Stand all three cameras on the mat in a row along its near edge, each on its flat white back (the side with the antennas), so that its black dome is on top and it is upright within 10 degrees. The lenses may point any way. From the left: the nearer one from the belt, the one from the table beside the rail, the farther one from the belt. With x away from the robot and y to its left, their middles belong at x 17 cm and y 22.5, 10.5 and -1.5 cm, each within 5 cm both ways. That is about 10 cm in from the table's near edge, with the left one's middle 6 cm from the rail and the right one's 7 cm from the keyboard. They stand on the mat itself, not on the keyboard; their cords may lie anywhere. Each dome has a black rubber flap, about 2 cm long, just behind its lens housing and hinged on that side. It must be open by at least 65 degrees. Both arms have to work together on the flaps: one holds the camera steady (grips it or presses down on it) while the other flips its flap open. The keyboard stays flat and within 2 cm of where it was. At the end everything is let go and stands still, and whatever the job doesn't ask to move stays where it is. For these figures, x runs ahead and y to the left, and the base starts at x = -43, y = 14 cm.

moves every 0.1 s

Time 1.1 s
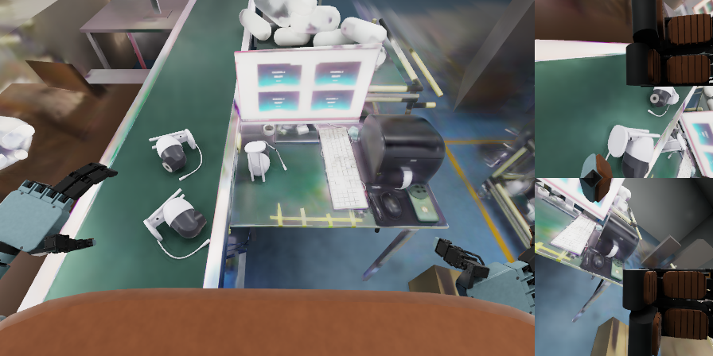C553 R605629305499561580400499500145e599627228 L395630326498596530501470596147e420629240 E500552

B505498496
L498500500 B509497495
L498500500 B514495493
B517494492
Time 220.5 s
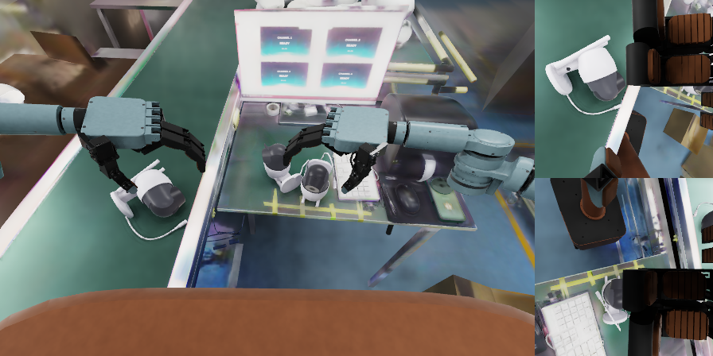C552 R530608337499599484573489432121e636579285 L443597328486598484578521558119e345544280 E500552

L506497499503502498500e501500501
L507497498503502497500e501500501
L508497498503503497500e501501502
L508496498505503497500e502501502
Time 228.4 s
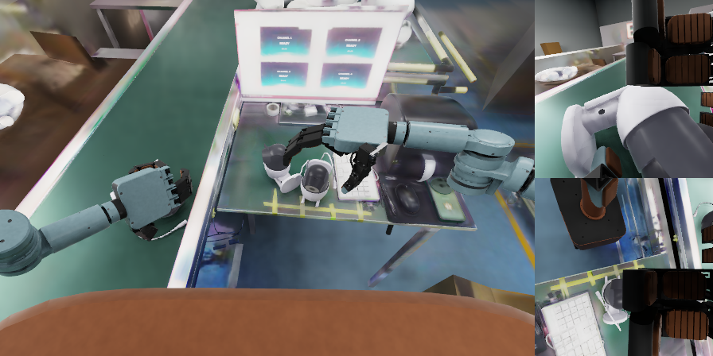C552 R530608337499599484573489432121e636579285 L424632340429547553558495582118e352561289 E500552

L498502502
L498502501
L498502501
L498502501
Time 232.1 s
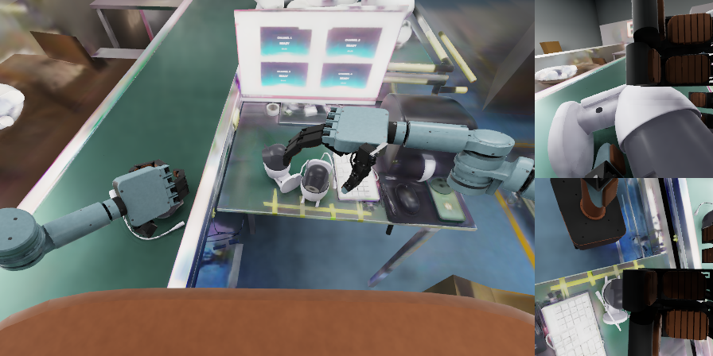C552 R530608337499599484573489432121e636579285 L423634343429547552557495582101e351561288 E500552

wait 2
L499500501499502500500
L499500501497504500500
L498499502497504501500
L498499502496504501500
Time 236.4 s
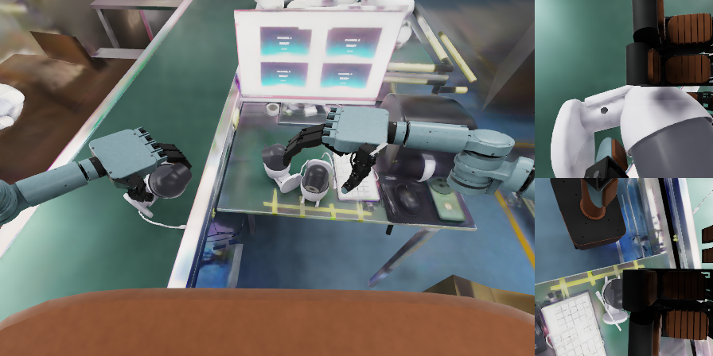C552 R530608337499599484573489432121e636579285 L433623342484599500540507591084e343555280 E500552

L509501499491495486490
L509501498491495486490
L509503498491494487490
L509502499491494486490
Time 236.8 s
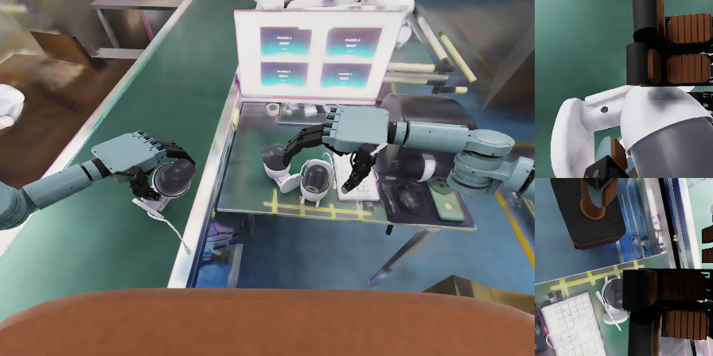C552 R530608337499599484573489432121e636579285 L437623341503599487535512593084e344557281 E500552

L509502499491494486490
L509502498491494487490e505503506
L506502499495497492490e506497507
L505501500496498494490
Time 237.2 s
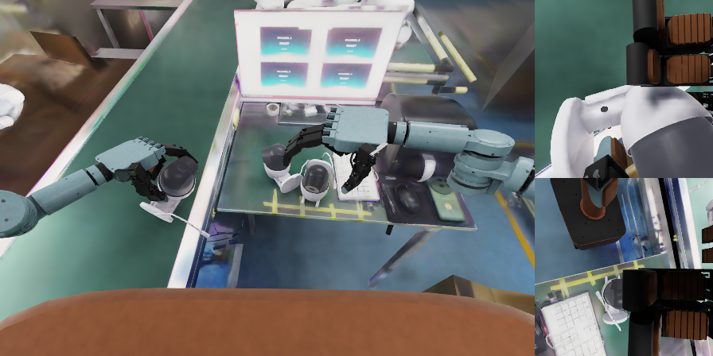C552 R530608337499599484573489432121e636579285 L440624340523594475530518594083e346559283 E500552

L506500499494496491490
L506500499494496491490
L505501499494497492490e506499507
L505501499495497492490e508497509
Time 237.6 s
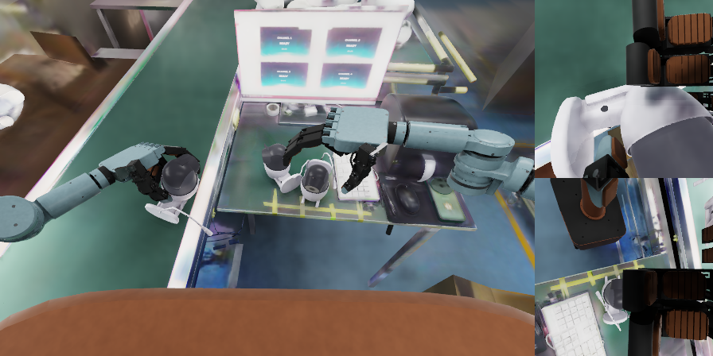C552 R530608337499599484573489432121e636579285 L443624340537587468527523593083e347560285 E500552

L505500500496497493490
L505501499496498494490
L505501499496498495490
L504501499496498495490e508497508
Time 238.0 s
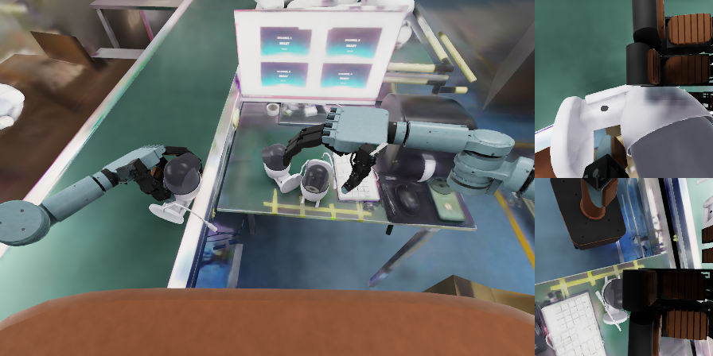C552 R530608337499599484573489432121e636579285 L444624340545582465526526593083e349561286 E500552

L503501499497498495490e508496508
L503500500498498496490
L503500500497498496490
L503500500498499496490
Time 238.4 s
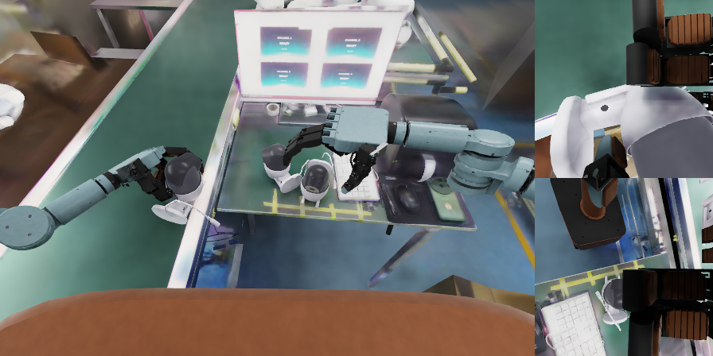C552 R530608337499599484573489432121e636579285 L446624339551577462525529592083e351561288 E500552

L502500500499499497490
L502501499498499497490e505498505
L502500499497499497490e506498505
L503500500498499497490
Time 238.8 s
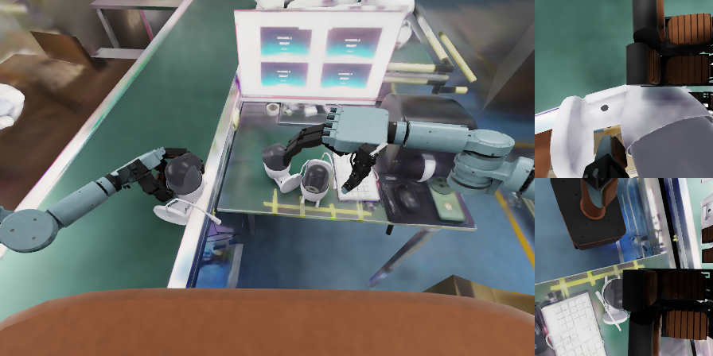C552 R530608337499599484573489432121e636579285 L446625339556573460525531592083e352561289 E500552

L503500500498498496490
L503501499498498497490
L503500500498499497490
L502500500497499496490
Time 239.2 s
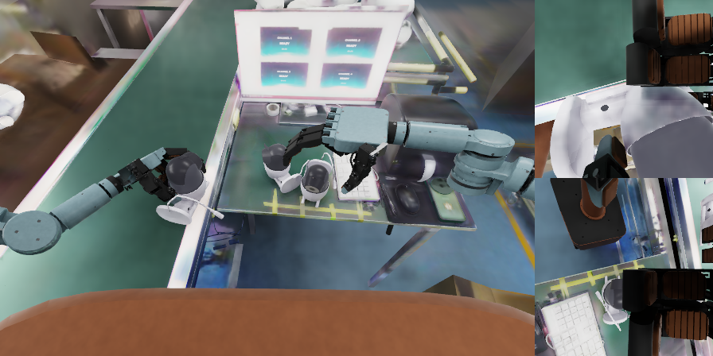C552 R530608337499599484573489432121e636579285 L448625339561568459524533591083e353563290 E500552

L502501499498499496490
L502501499499499497490e505499504
Le504497504
hold
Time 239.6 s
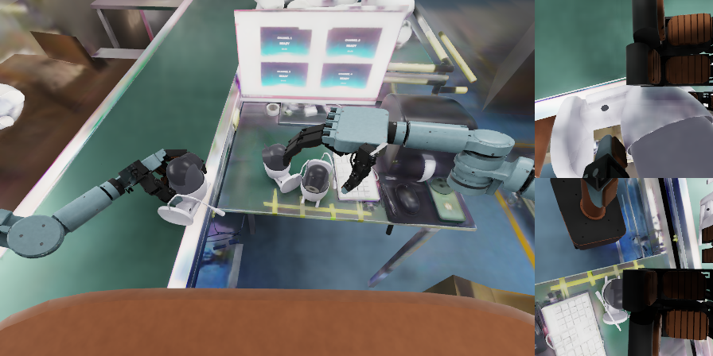C552 R530608337499599484573489432121e636579285 L448625339563565459524534591083e354563291 E500552

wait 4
B504501498
B509502496
B514503494
B517504493
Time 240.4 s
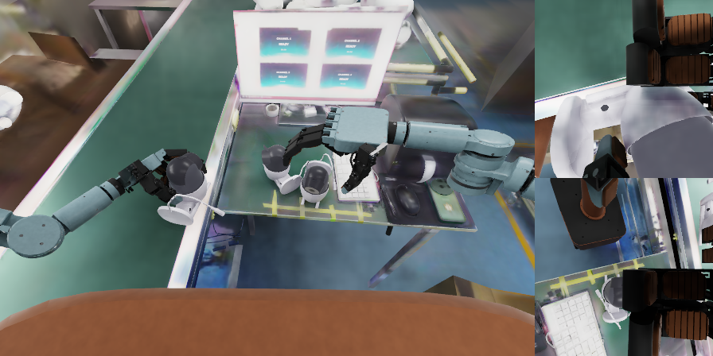C552 R529609338499599484573489432121e634580286 L447626340563565459525534591082e352565292 E500552

B518504493
B518504492
B518504492
B518504492
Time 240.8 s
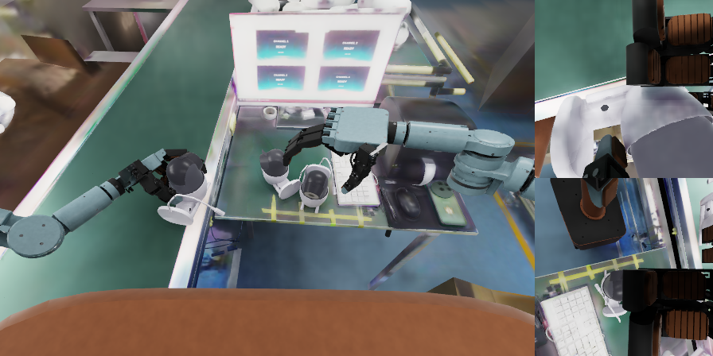C551 R530603338499599484573489432121e636573286 L448620340563565459525534591082e354558293 E500552

B518504492
B518504493
B518505493
B518505493
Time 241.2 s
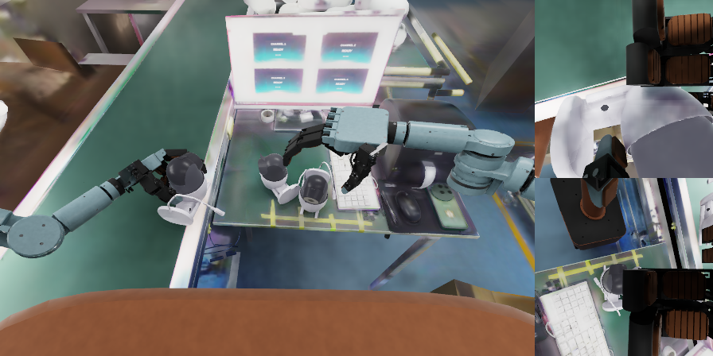C552 R536611336499599484573489433121e642582284 L454628337564565459524534591082e360566289 E500552

B518505492
B518504492
B518504492
B518504492
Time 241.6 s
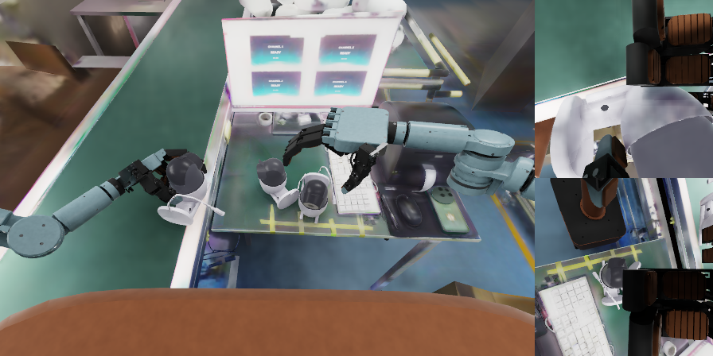C552 R531610338499599484572489432121e636581286 L448627341563565459525534591082e354566293 E500552

B519504492
B519505493
B519505493
B518505492
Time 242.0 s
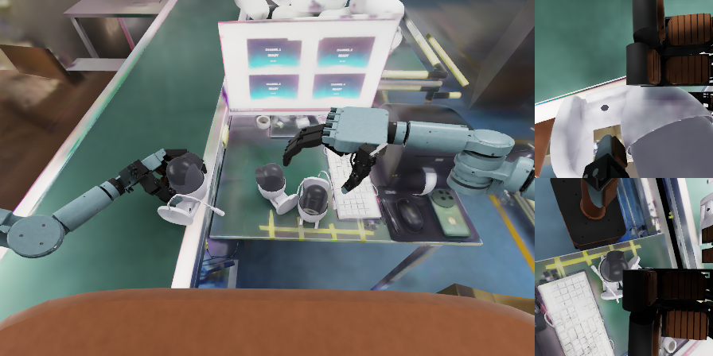C552 R534608340499599484573489432121e639579288 L451625342563565459525534591082e357564294 E500552

B518504492
B518504492
B518504492
B518504493
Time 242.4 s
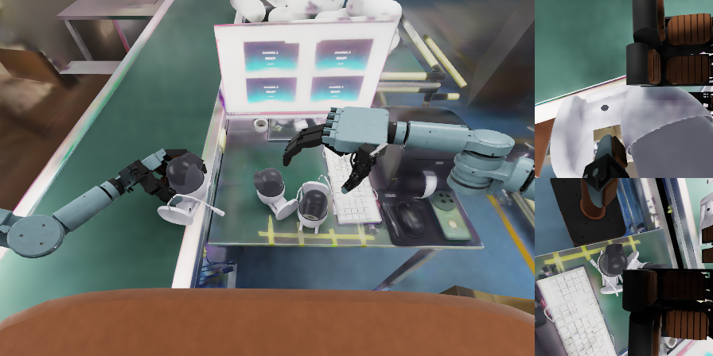C552 R534608339499599484573489432121e639578287 L451625340564565459524534591082e357563292 E500552

B518505493
B518505492
B518505492
B518504492
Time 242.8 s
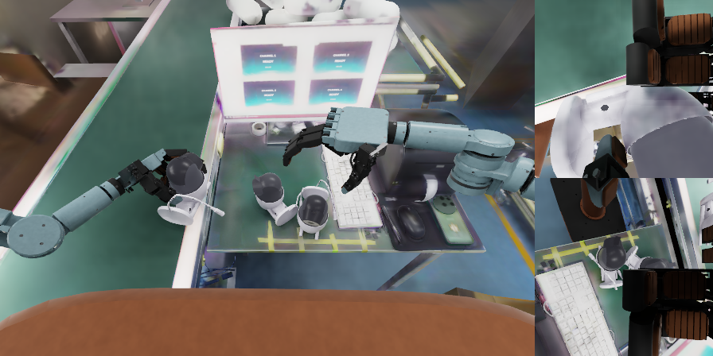C552 R530610339499599484573489432121e636581288 L448627341564565459524534591082e354566293 E500552

B518504492
B518504493
B518504493
B518505493
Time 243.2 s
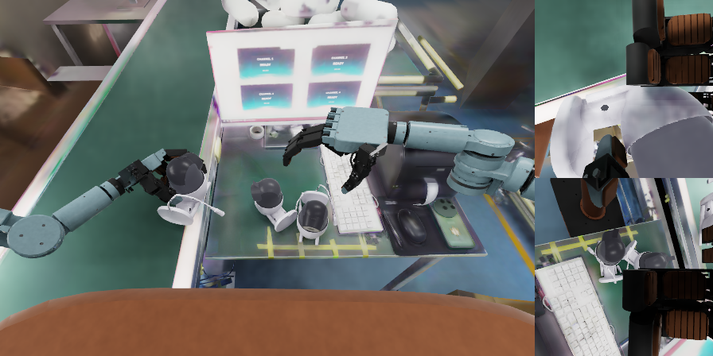C551 R531608340499599484573489432121e637578289 L449625342564565459524534591082e355563294 E500552

B518505492
B518505492
B518504492
B518504492
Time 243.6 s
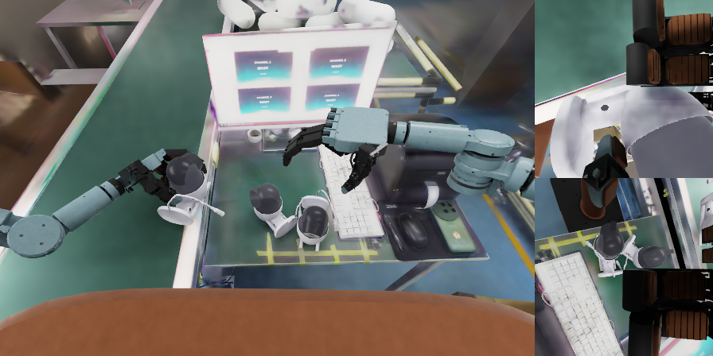C552 R533608339499599484573489432121e638579286 L451625341563565459525534591082e356563293 E500552

B513503494
B509502497
hold
hold
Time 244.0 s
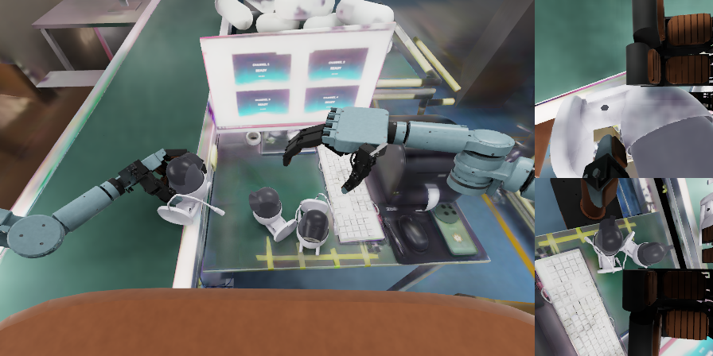C552 R532607339499599484573489433121e638578288 L450624340564565459524534591082e356563291 E500552

hold
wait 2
R499499500e499499501
R496498500501499499500e496499503
R491496500502498499500e492501505
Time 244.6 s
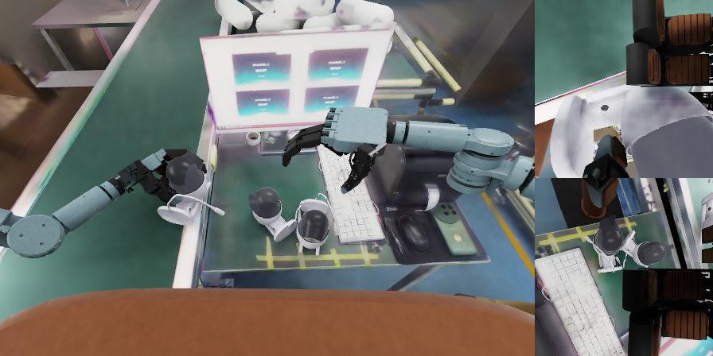C552 R532607339500599485574489433121e637578288 L450624340564565459524534591082e356563291 E500552

R485493500502498500500e489502507
R481492500503497500500e485503508
R478491499503497499500e482503509
R475490499503497499500e479504510
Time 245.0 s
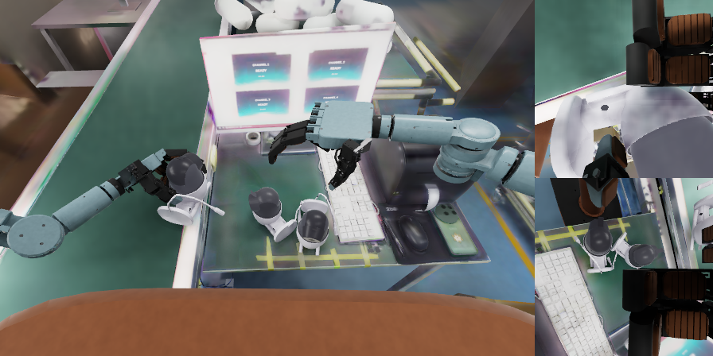C552 R523603339502599488576491436121e631579292 L450624340564565459524534591082e356563291 E500552

R473490500504498499500e477504510
R471490500504498499500e475504510
R469490500503499499500e472504509
R468490500e470504508
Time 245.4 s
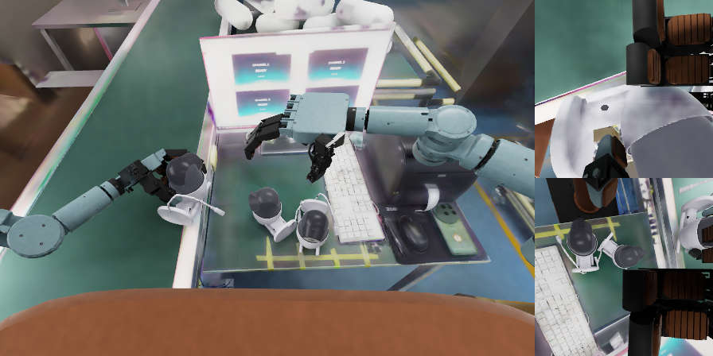C552 R511599339504600492577492437121e620580296 L450624340564565459524534591082e356563291 E500552

R468490500502500500500e469504507
R467491500e468504506
R467492500501502500500e467503504
R468493499499503500500e468503503
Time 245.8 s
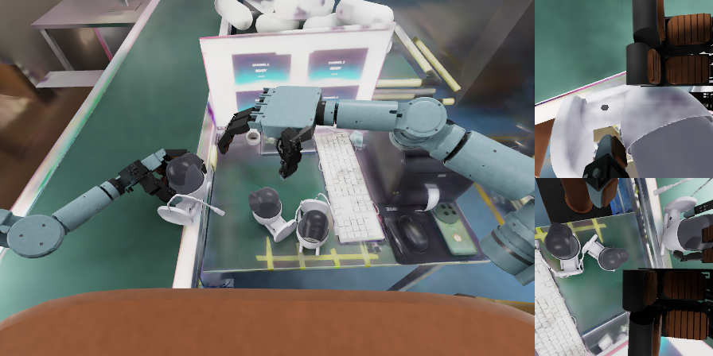C552 R499596339504600493576492435121e608582298 L450624340564565459524534591082e356563291 E500552

R469494499499503500500e468502501
R470495499498503500500e469502500
R472497499498503501500e471502499
R474498497497503501500e474501498
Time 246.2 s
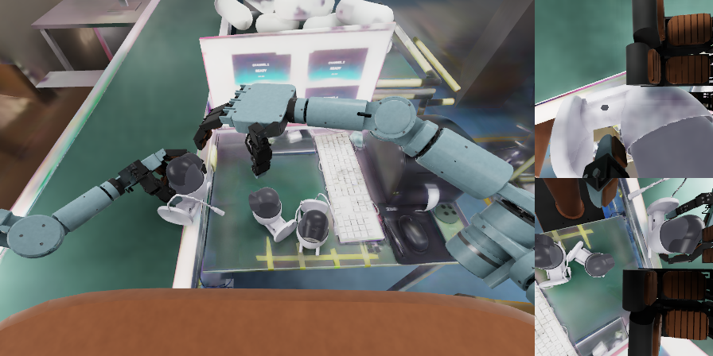C552 R486594339503599488572490431121e594583298 L450624340564565459524534591082e356563291 E500552

R476499496497503500500e475500497
R478499497497503500500e478500497
R482500497497503500500e481500497
R486500497e486501497
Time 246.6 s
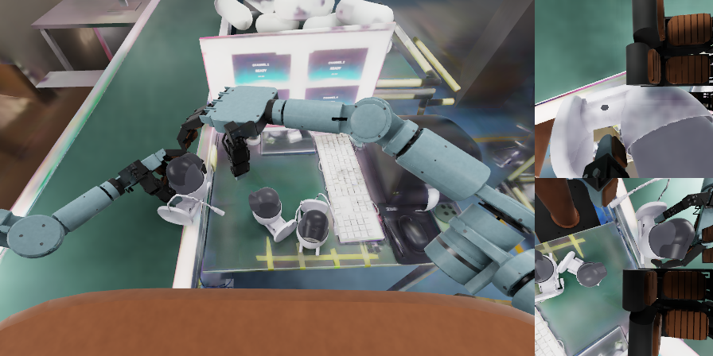C552 R478595338502599483569486428121e586583297 L450624340564565459524534591082e356563291 E500552

R489500497499501501500e490501497
R494500498e495501498
R498500499e498500500
hold
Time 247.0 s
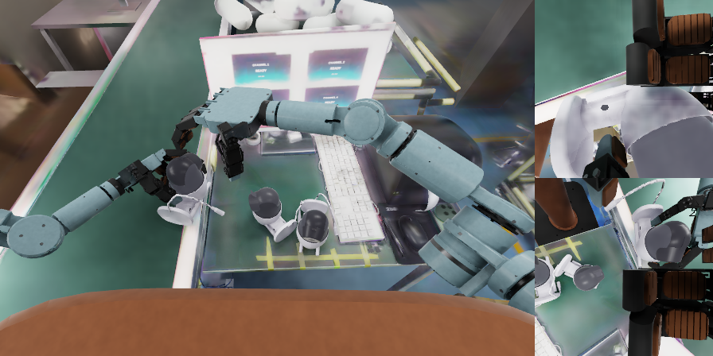C552 R475595337501598482568486428121e583583296 L450624340564565459524534591082e356563291 E500552

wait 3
R498500496e500499500
R495501486500499499500e498502499
R493502477500498499500e496506496
R492500473e495509494
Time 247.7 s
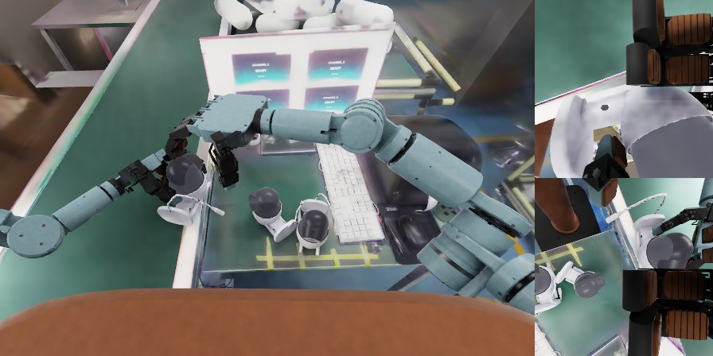C552 R474595332502598482569485429121e583584296 L450624340564565459524534591082e356563291 E500552

R493498475e494509494
R494497481e495507495
R496497489e496505497
R498499496e499502498
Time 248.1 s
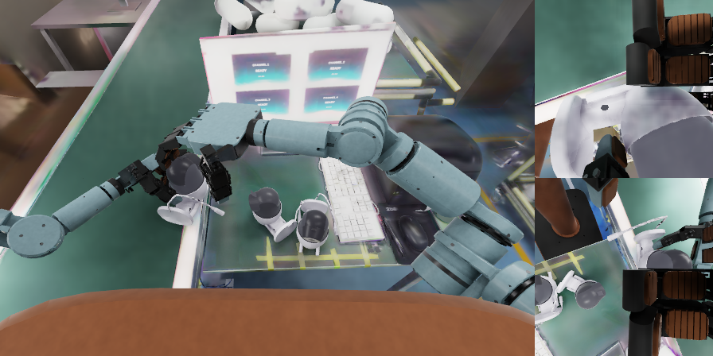C552 R471594324502598482569485429121e581587294 L450624340564565459524534591082e356563291 E500552

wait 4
R500501500
R500502500
R500503499
R500503500
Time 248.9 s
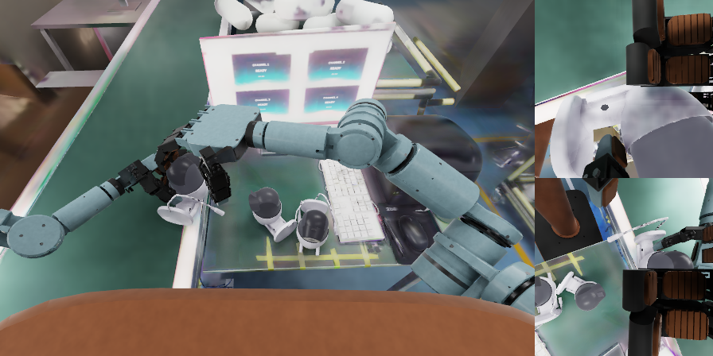C552 R471595324502598482569485429121e580588293 L450624340564565459524534591082e356563291 E500552

R500502500e497507495
R500502500e496508494
R499502499
R500503500
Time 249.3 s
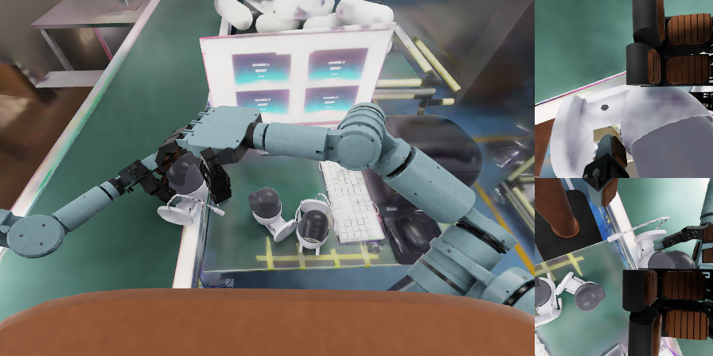C552 R471596324502598482569485429121e579590292 L450624340564565459524534591082e356563291 E500552

R500503500
R500503500
R500502500
R500503500
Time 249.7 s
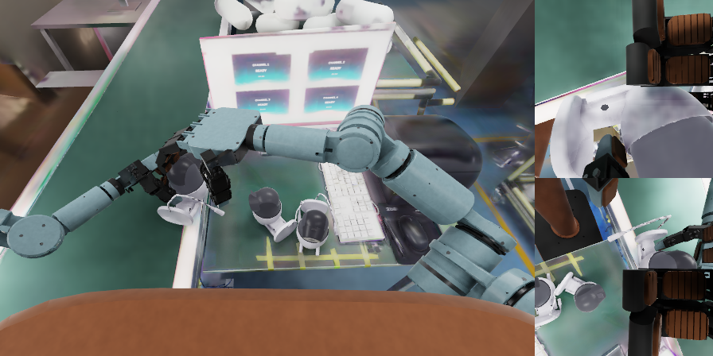C552 R471596324502598482569485429121e579590292 L450624340564565459524534591082e356563291 E500552

R500503500
R500503500
R500502500501501501500
R500502500
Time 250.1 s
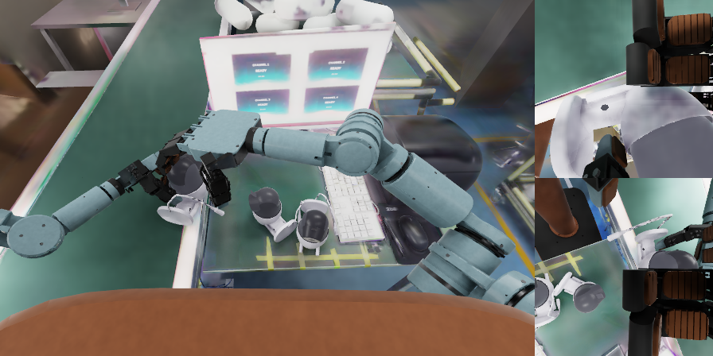C552 R471597323501598483569486429121e579591291 L450624340564565459524534591082e356563291 E500552

R500503500
R500503500
R500503500
R501503500
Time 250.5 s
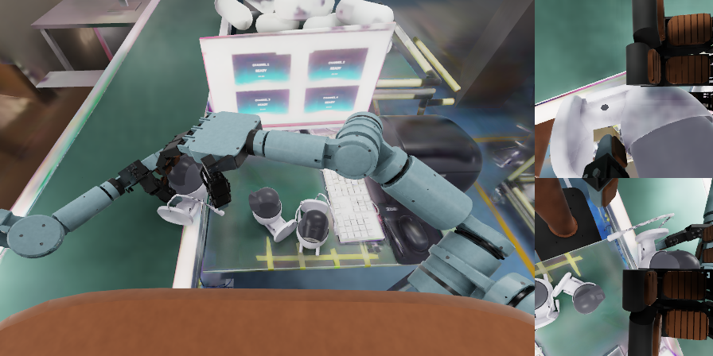C552 R471598323501598483569487428121e580592291 L450624340564565459524534591082e356563291 E500552

R501503500
R500502500
R500502500
R500502501
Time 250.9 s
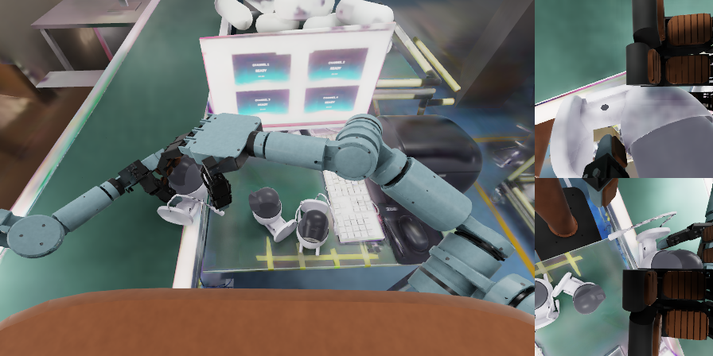C552 R471599323501598483569487428121e580593290 L450624340564565459524534591082e356563291 E500552

R500503501
R500503500
hold
R500502500
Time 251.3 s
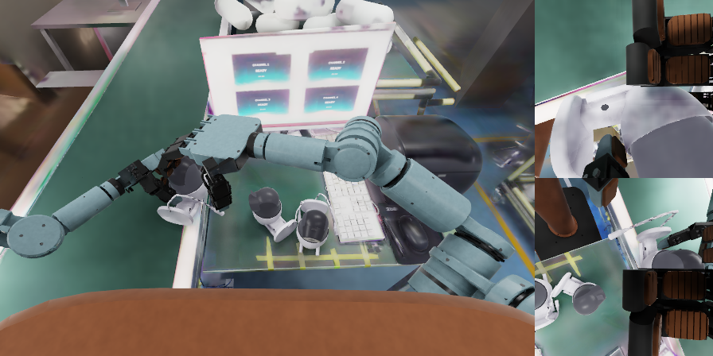C552 R471600323501598483569487429121e580593290 L450624340564565459524534591082e356563291 E500552

R500503501
R500503501
hold
R500502500
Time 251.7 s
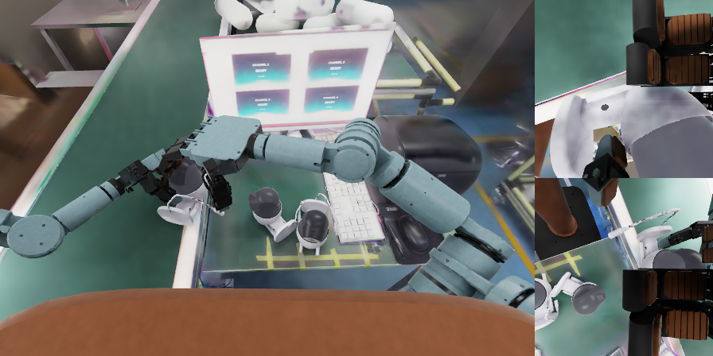C552 R471601324501598483569487429121e580593290 L450624340564565459524534591082e356563291 E500552

R500502500
R500503500
R501502501
R501502501
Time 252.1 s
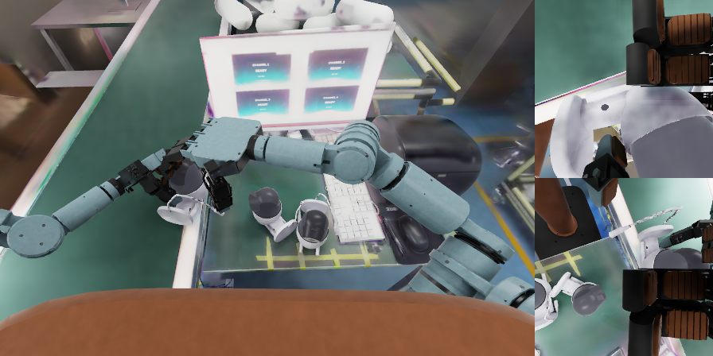C552 R471601324501598483569487429121e580594289 L450624340564565459524534591082e356563291 E500552

R500502501
R500503500
R500502500
R500502500
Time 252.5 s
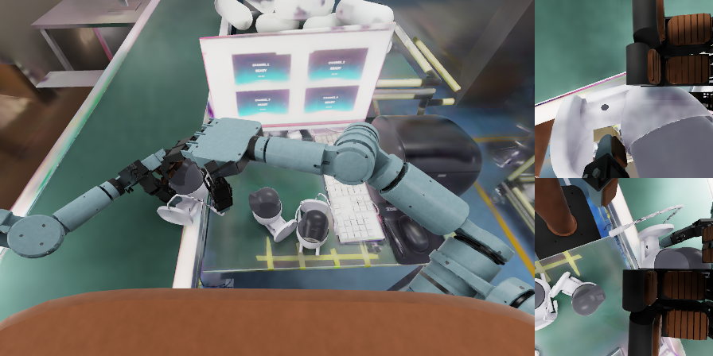C552 R471602324501599483569487428121e580594289 L450624340564565459523534591082e356563291 E500552

R500502500
R500503500
R500502501
R500500500
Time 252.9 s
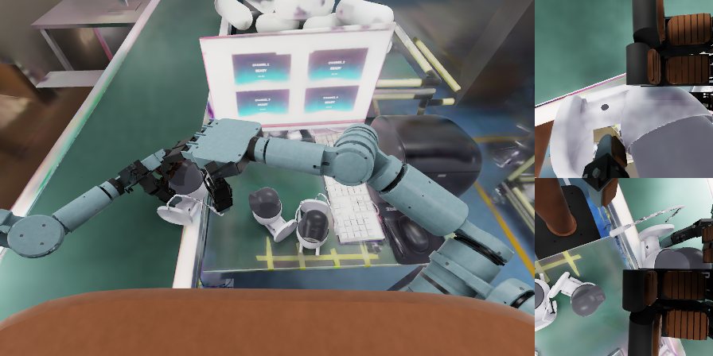C552 R471603324500598483569487429122e580595289 L450625340564566460523534591082e356563291 E500552

hold
hold
hold
R500500501
R501501502
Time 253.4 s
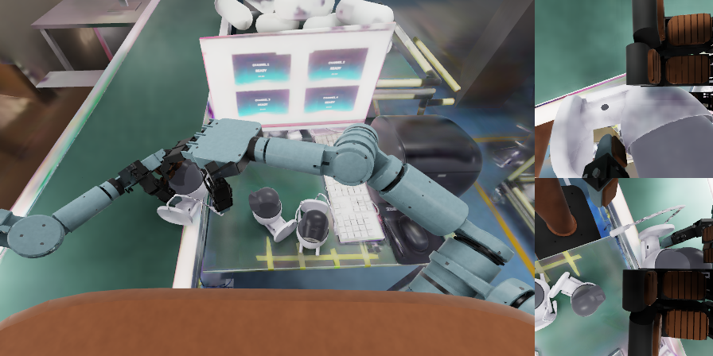C552 R471603324501598482569487429122e580594289 L450625340564566460523534591082e356563291 E500552

R501501502
R501500503
R501500503
R500500500
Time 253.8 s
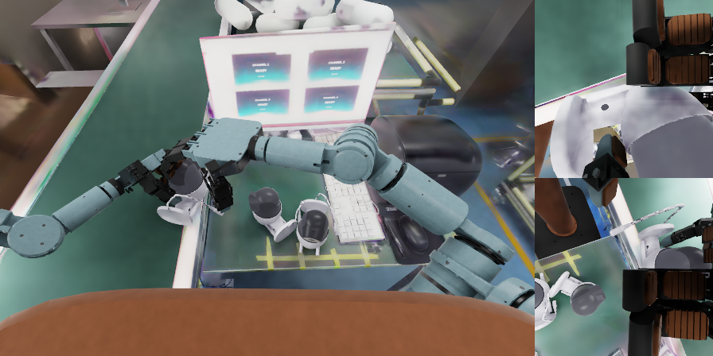C552 R471603325501598482569487429122e580594289 L449625340564566460523534591082e356563291 E500552

R500500500
hold
hold
R501500501
R501500502
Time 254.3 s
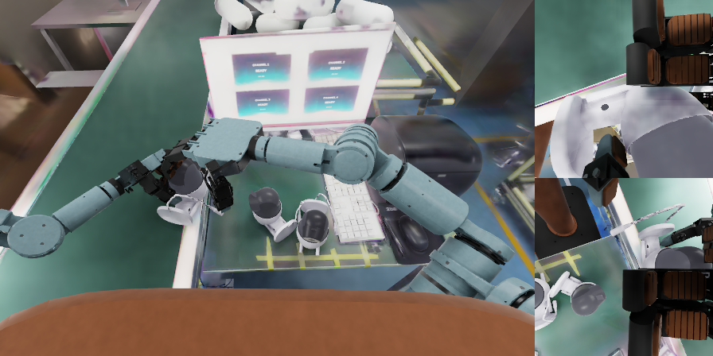C552 R471603325501598482569487429122e580594289 L449625340564566460523534591082e356563291 E500552

R501500503
R501500503
R501500502
R501500502
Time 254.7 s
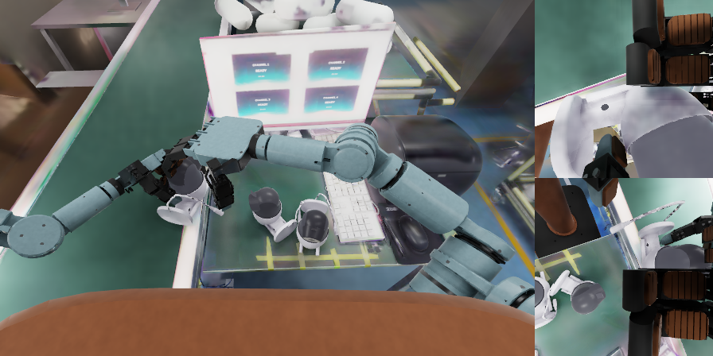C552 R471602326501598482569487429122e580594290 L450625340564566460523534591082e356563291 E500552

R501500503
R501501503
R501501502
R502500502
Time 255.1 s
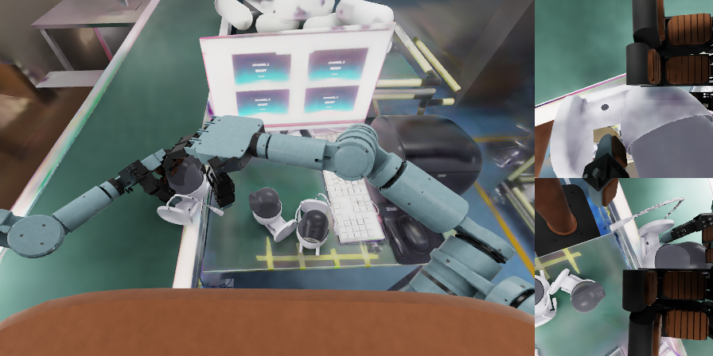C552 R472603326501598482569487429123e580594290 L450625340564566460523534591082e356563291 E500552

R502500503
R501500503
R501500503
R500500500
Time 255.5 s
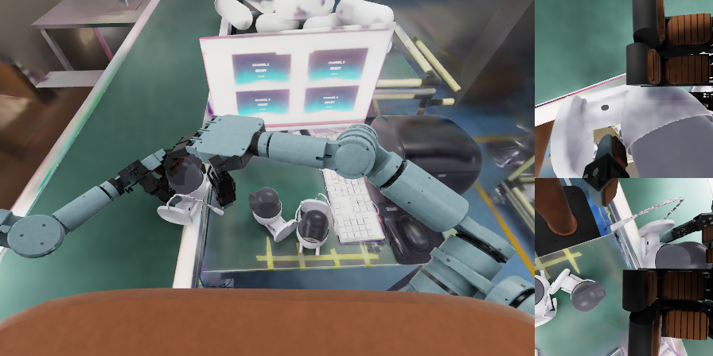C552 R472603327501598482569486429123e581594290 L449625340564566460523534591082e356563291 E500552

R500500500
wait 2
R501499501
R501498502
R501498502
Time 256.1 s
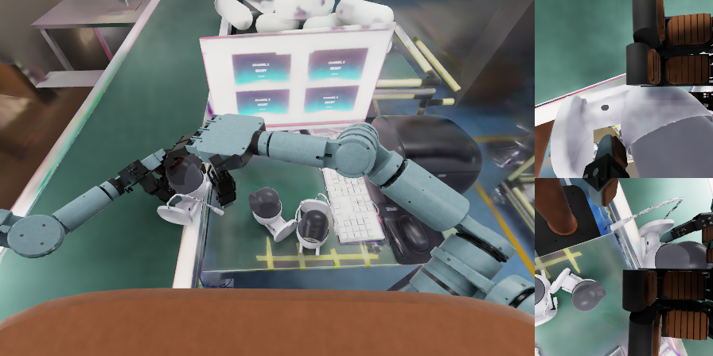C552 R472602327501598482569486429123e581593290 L449625340564566460523534591082e356563291 E500552

R501498502
R501498502
hold
R500499500
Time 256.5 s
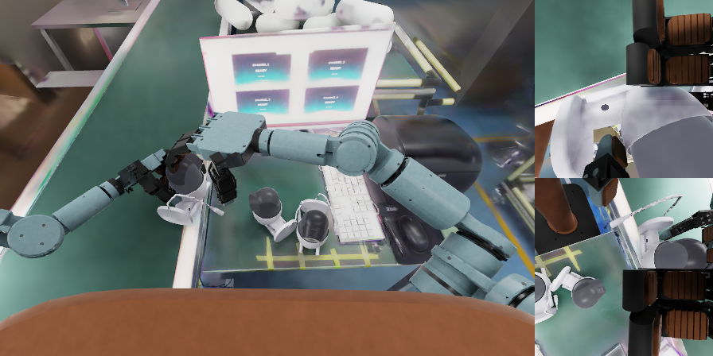C552 R472602328501598483569487429123e581593290 L450625340564566460523534591082e356563291 E500552

R500498501
R500497501
R501498501
R501498501
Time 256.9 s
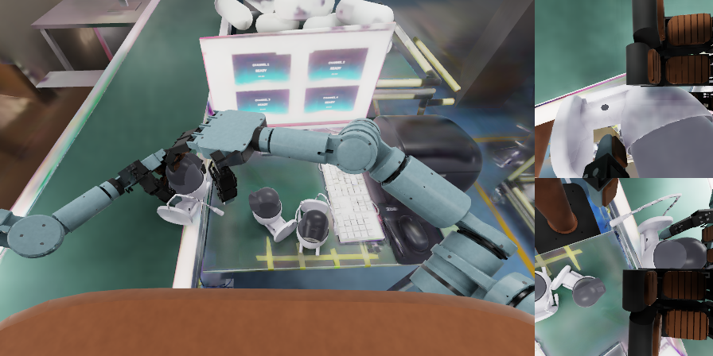C552 R473601328501598483569487428123e581592291 L450625340564566460523534591082e356563291 E500552

R500498501
R500498501
R501499501
R501499502
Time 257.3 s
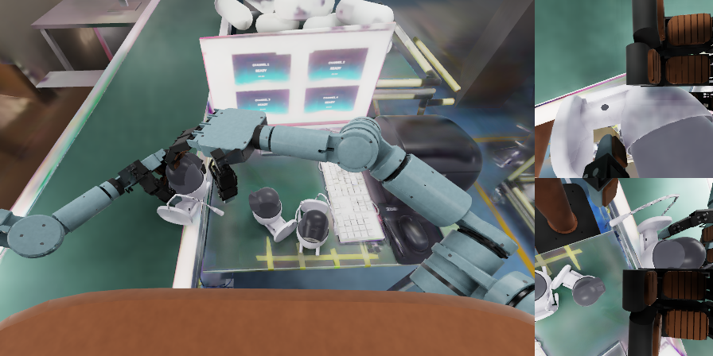C552 R473600329501598483569487429123e581592291 L450625340564566460523534591082e356563291 E500552

R500498502
R500499502
R501500502
R501500502
